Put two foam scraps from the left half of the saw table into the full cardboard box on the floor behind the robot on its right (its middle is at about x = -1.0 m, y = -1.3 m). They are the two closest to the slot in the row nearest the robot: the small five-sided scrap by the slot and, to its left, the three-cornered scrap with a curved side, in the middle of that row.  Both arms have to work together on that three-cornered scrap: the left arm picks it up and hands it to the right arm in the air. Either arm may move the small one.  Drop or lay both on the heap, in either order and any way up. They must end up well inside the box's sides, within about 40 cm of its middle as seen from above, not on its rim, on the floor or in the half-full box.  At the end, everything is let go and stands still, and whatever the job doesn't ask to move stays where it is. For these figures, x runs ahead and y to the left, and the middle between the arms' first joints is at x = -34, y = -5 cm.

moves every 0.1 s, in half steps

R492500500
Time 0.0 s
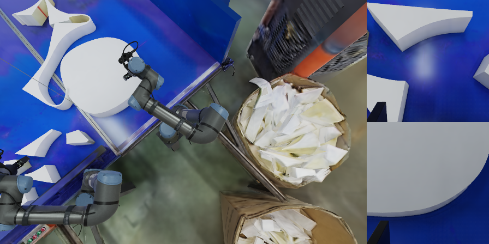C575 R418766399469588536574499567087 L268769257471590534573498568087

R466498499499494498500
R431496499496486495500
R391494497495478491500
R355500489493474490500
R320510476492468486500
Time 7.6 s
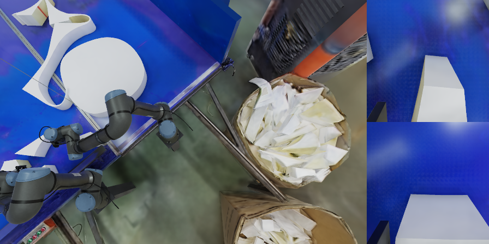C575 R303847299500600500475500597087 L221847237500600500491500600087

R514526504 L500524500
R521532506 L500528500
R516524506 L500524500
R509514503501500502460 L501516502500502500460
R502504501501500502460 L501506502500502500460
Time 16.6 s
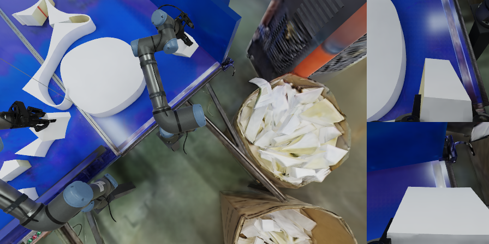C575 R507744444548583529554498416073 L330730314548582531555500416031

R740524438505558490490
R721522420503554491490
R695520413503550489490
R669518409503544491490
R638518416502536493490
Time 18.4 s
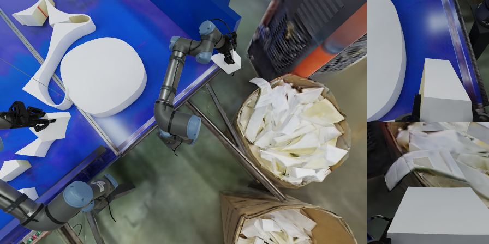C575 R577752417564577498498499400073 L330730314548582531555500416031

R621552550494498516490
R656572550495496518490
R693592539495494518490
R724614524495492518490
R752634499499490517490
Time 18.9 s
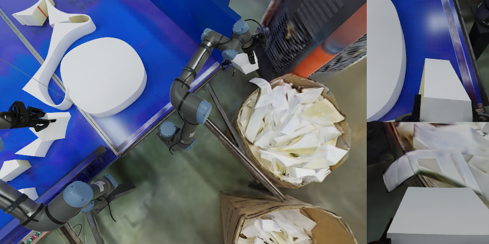C575 R620772427552585497503494400073 L330730314548582531555500416031

R768654467501488516490
R674604468501492510490
R673612445502492508490
R694634416504490505490
R672618420503492503490
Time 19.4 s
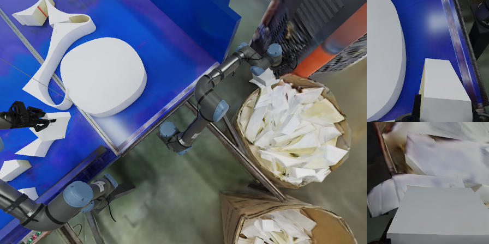C575 R664798416546589502511497401073 L330730314548582531555500416031

R654620407502492501490
R659630382504490501490
R639614392502490501490
R614608391502492499490
R605610384503492497490
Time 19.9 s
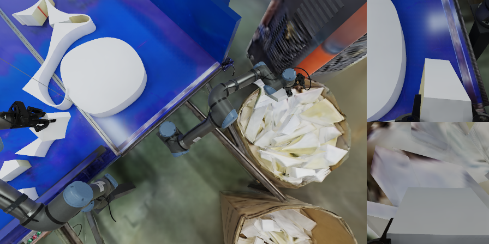C575 R698826391545589507518499402073 L330730314548582531555500416031

R624632349503490497490
R584600381503492497490
R549562425
R520530469
R505508494
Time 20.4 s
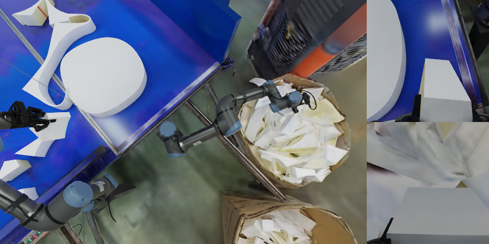C575 R713843371547588511522500402073 L330730314548582531555500416031

hold
hold
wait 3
R500502500500498500514
R500500500500498500514
R500498500500500500515
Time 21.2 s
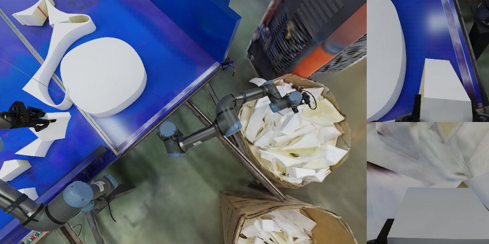C575 R713843371547588511523500403083 L330730314548582531555500416031

R499496498500500500509
R488458495
R476420495
R448390486
R430390483
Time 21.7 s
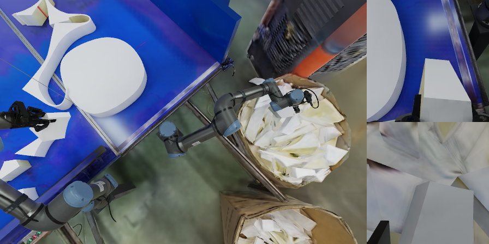C575 R709833369546588511523500403087 L330730314548582531555500416031

R415390481
R417388481
R415390481
R415390479
R446430487
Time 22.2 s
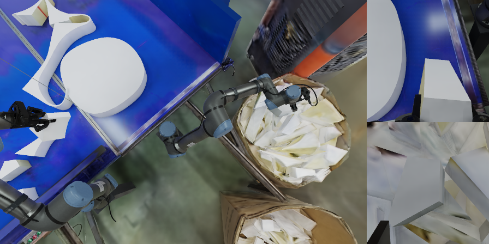C575 R689808364546588511523500403087 L330730314548582531555500416031

R477466494
R501496502
hold
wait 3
R489490520500498500500
R458464569499490498500
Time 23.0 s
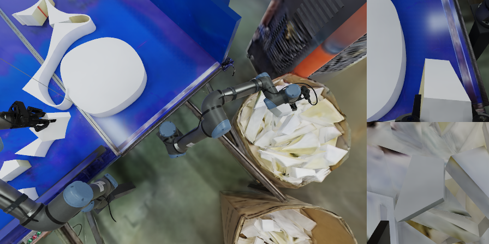C575 R687806365546588511523500403087 L330730314548582531555500416031

R408426640501478496500
R350388700502464493500
R294368736502454493500
R352410656503468495500
R320406653503464495500
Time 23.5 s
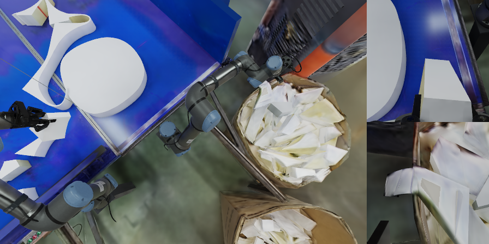C575 R653783407545586525548500412087 L330730314548582531555500416031

R266396663505456494500
R290408643503460495500
R281416612505460496500
R246418600505454496500
R270428584505460496500
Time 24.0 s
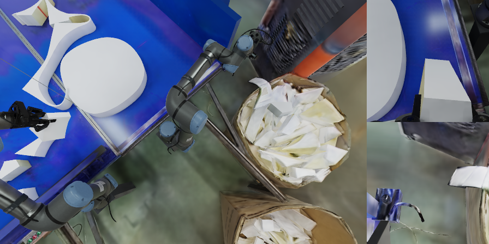C575 R605764435537583540573501431087 L330730314548582531555500416031

R287440550505462494500
R276448533505460496500
R304454527505464496500
R337468504506470498500
R350476494505472496500
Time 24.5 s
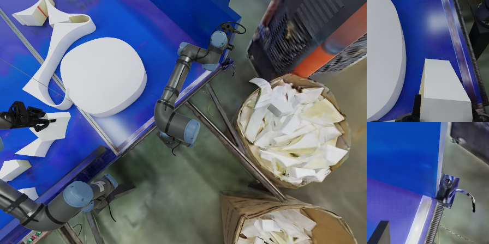C575 R557753443526580554590500456087 L330730314548582531555500416031

R328472490505466496500
R399486488503480497500
R456496492500490500500
R489500497
hold
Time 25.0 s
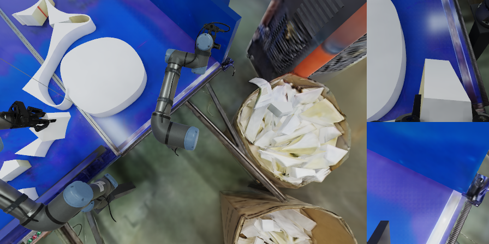C575 R539750442520579558595500468087 L330730314548582531555500416031

hold
hold
R495498504502498499500
R469498515502492499500
R430498531502482501500
R386496546502470501500
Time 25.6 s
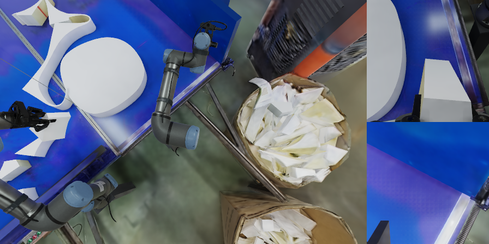C575 R531750445515579560597500474087 L330730314548582531555500416031

R347492555503460503500
R311490558505450503500
R277488551505444503500
R249486539507436504500
R223486517506432505500
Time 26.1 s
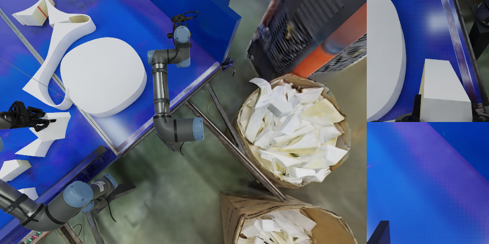C575 R484748457487576563599503517087 L330730314548582531555500416031

R203484489508426506500
R189482456508422506500
R301488461506448505500
R300488438503446503500
R276486405506438505500
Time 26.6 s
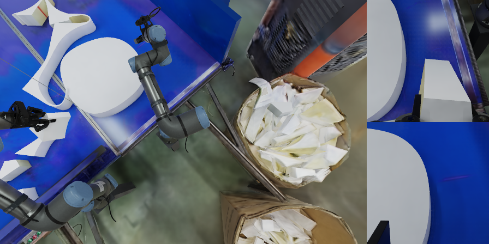C575 R427745448455573552578505562087 L330730314548582531555500416031

R302486414504446505500
R316484393504446507500
R302482358504438507500
R325484372506444507500
R347484357504446507500
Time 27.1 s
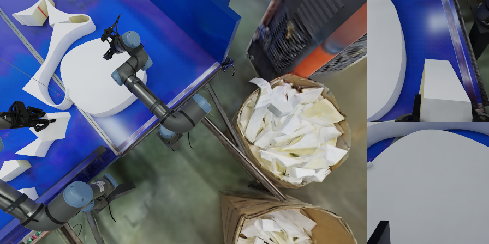C575 R384741421432568528542505591087 L330730314548582531555500416031

R348482324504440507500
R366486341504446505500
R392486340502450508500
R398484315503444510500
R377478244503426512500
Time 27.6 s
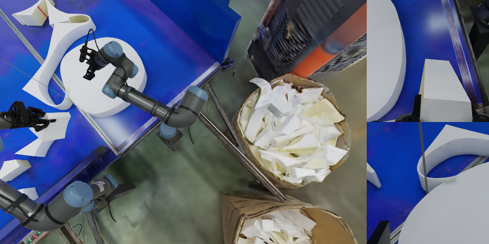C575 R354737380422563495497504600087 L330730314548582531555500416031

R412478257503432510500
R440480274501440510500
R461482297500446508500
R480484327500454508500
R492486360500462506500
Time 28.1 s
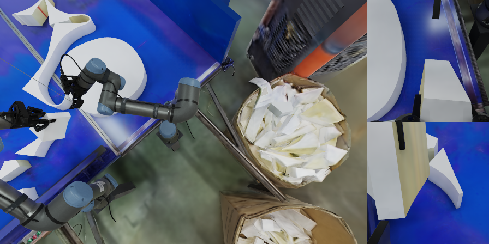C575 R342733333428558462454501589087 L330730314548582531555500416031

R499490396499472504500
R500496437501484502500
R502498472501492502500
R502498493
hold
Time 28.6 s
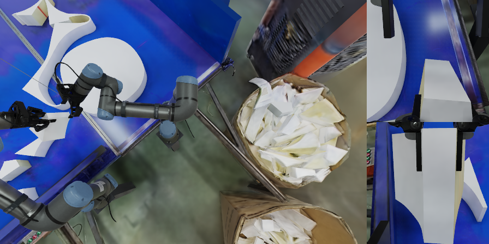C575 R342732322431557455445500584087 L330730314548582531555500416031

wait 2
R492506494
R484514488
R476520482
R476520482
R476520482
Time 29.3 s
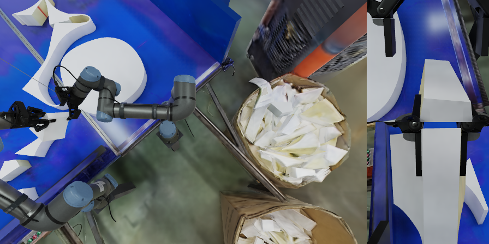C575 R339735319431556455445500584087 L330730314548582531555500416031

R483516486
R481516487
R481516485
R476520482
R478522481
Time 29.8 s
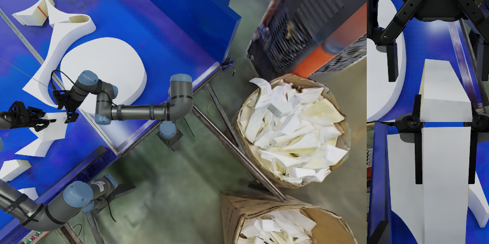C575 R334738316431556455445500584087 L330730314548582531555500416031

R476522482
R481516487
R490510493499500498460
R497504497499500498460
R499502498500500500460
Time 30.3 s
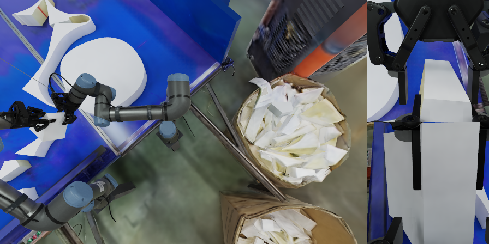C575 R332741314431557455445500584060 L330730314548582531555500416031

R499500498500500500460
R498500499500500500460
R499500498500500500460
R499500498500500500464
R499500498500500500464
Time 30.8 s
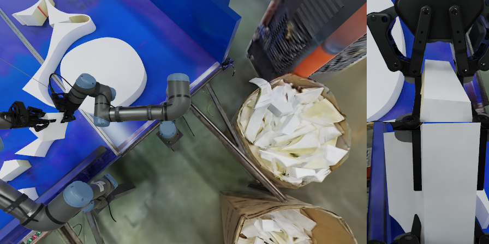C575 R331741314431557455445500584036 L330730314547582531555500416031

R500500500500500500464
hold
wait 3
L500500500500500500540
L500498500500500500540
L500498500500500500540
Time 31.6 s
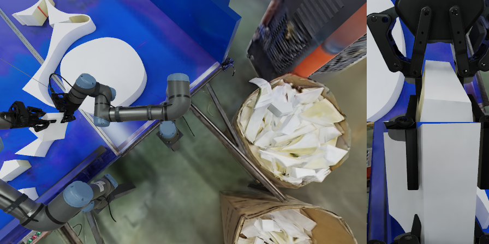C575 R331741314431557455445500584036 L330730314548582531555500416046

L498496499500500500540
R533472521 L479464485500500500535
R567446543 L461432474500500500522
R593422560 L468416443501500502509
R591424561 L493424421
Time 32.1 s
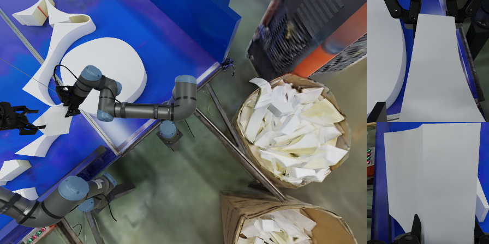C575 R341734320431557455445500584036 L325720310548582531555500416088

R591422561 L511428403
R593424560 L510426401
R559450539 L506454436
R526478517 L502480472
hold
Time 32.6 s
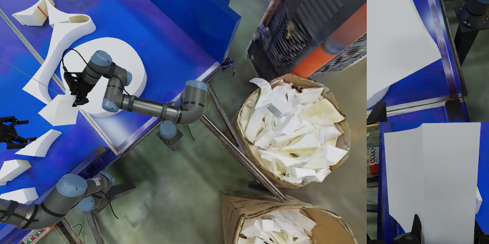C575 R356720330431557455445500584036 L327708293547583531555500416088

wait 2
R500504508499504498490
R502512535498514494490
R506526577495528489490
R515540621492544481490
R530554658489560476490
R551564687486574473490
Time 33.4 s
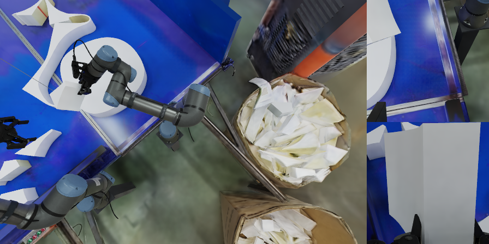C575 R360728354427564474474510596036 L327707293547583531554500416088

R579572712483586472490
R615576727481596470490
R652582735476606469490
R693588731475614472490
R636558643485574484490
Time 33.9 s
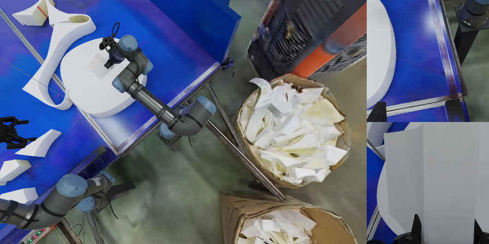C575 R387744401438577513546522586036 L327707293547583531554500416088

R661556630485578484490
R707560629483592484490
R685554610483582486490
R696552584486580487490
R737556570483594486490
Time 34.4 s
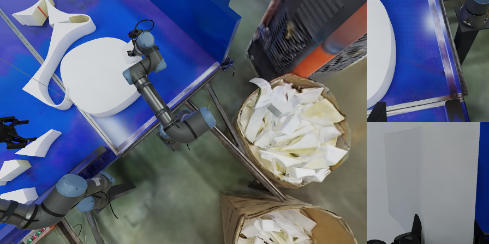C575 R424755426462586534588522542036 L327707293547583531554500416088

R711548559488582489490
R710544528489580491490
R739546505488588489490
R713538502491578490490
R697534475493574490490
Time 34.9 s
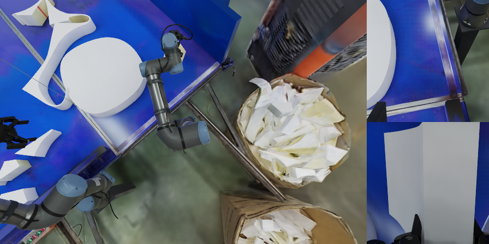C575 R483767434501592540593513466035 L327707293547583531554500416088

R711534451493580490490
R776540417492606486490
R742534400494594487490
R704526392494584487490
R667520395495572489490
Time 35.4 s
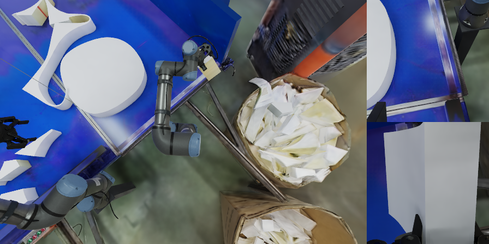C575 R534774414534592522549503413034 L327707293547583531554500416088

R629514406497558490490
R591512425498542492490
R555508453499524496490
R523504479499510498490
R505502494
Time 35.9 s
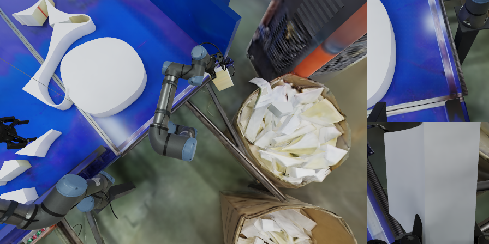C575 R550775402542590512526500403034 L327707293547583531554500416088

hold
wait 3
R506500505
R521496521
R545492547504500501490
R573490572508500500490
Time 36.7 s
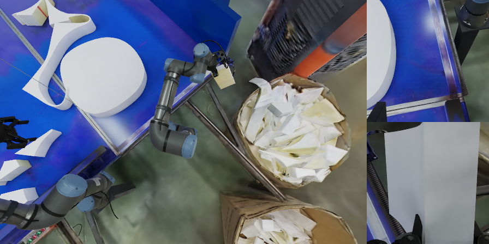C575 R555775407542590513526502403034 L327707293547583531554500416088

R604494590510498499490
R637498604512498499490
R673508607513498496490
R709522601515498494490
R742540587514498490490
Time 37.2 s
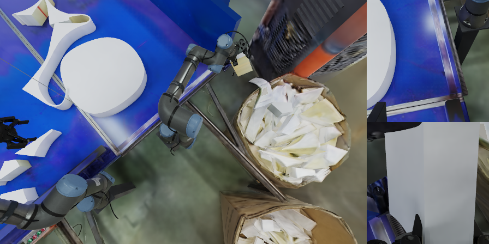C575 R592776430544587523528511405034 L327707293547583531555500416088

R773556563514496485490
R794578530513498480490
R693556506506498486490
R699568481506498486490
R724586455507498481490
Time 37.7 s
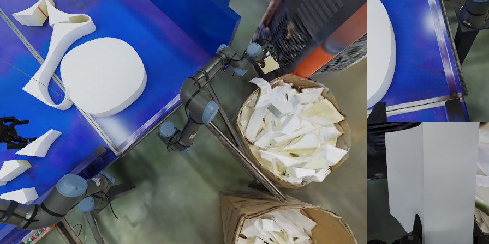C575 R638787436553580530531514406034 L327707293547583531555500416088

R700580456505500482490
R685586433503500480490
R698600402501498477490
R673590407501500481490
R649594396499500482490
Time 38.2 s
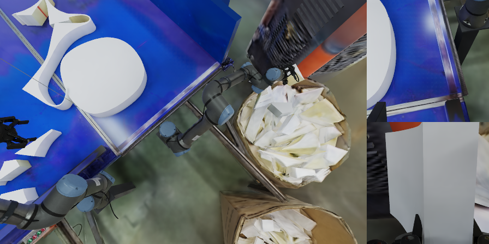C575 R689811417566568532534511407034 L327707293547583531554500416088

R647600375498500480490
R683632327496500472490
R640620338495502476490
R602602357494502481490
R569578388495502485490
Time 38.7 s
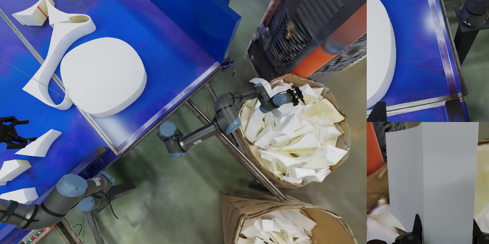C575 R718833387576557530535503406034 L327707293547583531554500416088

R540550430495500491490
R518524470
R505508490
R501504498
R501506496
R499506498
R499506498
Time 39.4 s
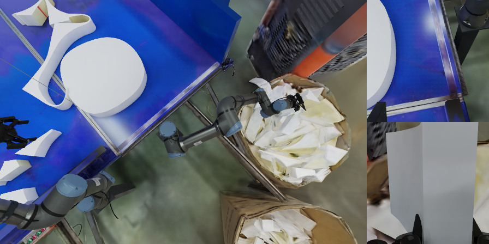C575 R723839378579554529535500406034 L327707293547583531554500416088

R499504498
hold
hold
R500500500500500500540
R500498500500500500540
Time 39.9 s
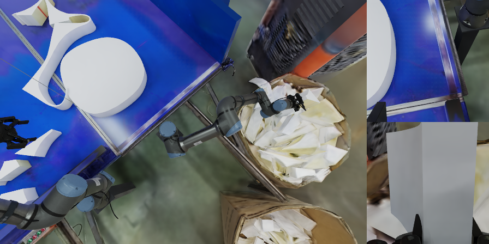C575 R723839378579554529535500406039 L327707293547583531555500416088

R500496500500500500540
R500494500500500500540
R479462492500500500530
R456430484500500500517
R431396479498500507505
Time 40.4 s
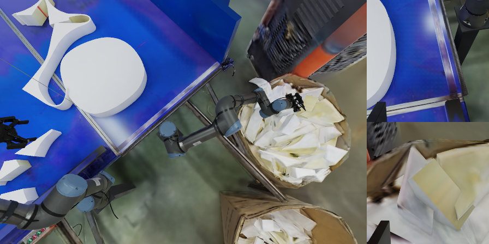C575 R718833376578555529535500406087 L327707293547583531555500416088

R421392479496500514500
R415390479494500521500
R413390482492500521500
R415390481492500521500
R413390482492500521500
